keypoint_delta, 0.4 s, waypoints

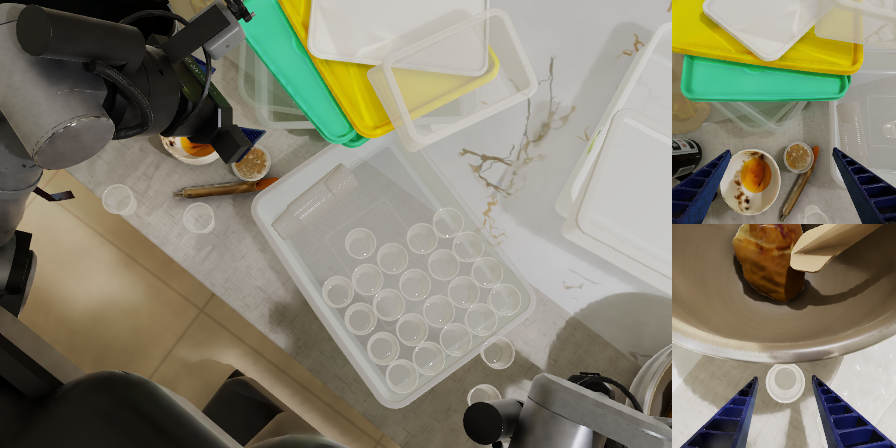R 329 756 -87, 58 82 -2, -4 0 -100, 55. L -125 655 306, 44 82 36, 62 2 -79, 103. Camera 821, 0 97 22, 100 0 0

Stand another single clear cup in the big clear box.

R499527500499501490500500505
